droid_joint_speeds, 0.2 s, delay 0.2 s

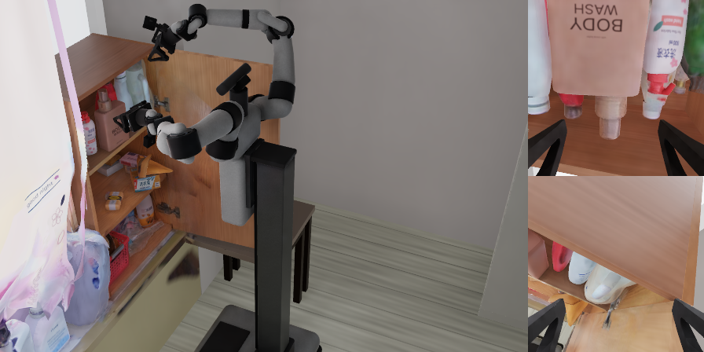R joints -149 54 -101 -98 122 50 10, 389 -145 591, 78 3 -62, 31 -88 36, 89. L joints -103 86 -102 -148 -89 10 -39, 381 82 443, 95 -22 -23, 22 98 -5, 77. Camera -838 1714 1545, 32 -76 -56, -92 -39 0

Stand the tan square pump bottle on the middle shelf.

[0.00, 0.00, 0.00, 0.00, 0.00, 0.00, 0.00, 0.01, -0.32, -0.16, -0.24, 0.18, 0.17, 0.08, 0.13, 0.13]
